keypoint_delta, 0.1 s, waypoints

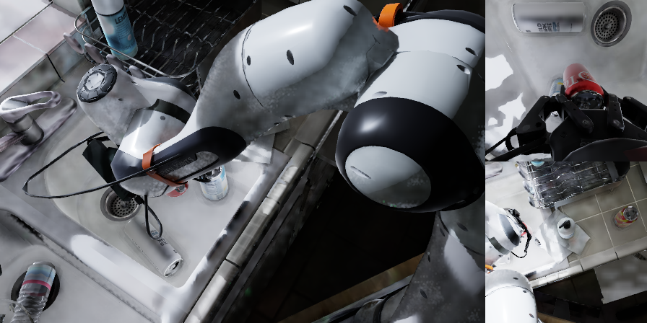R -166 796 433, 14 98 12, -68 1 73, 62. Camera 754, 0 87 50, 100 0 0

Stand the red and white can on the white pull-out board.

R506455492501500497496499504
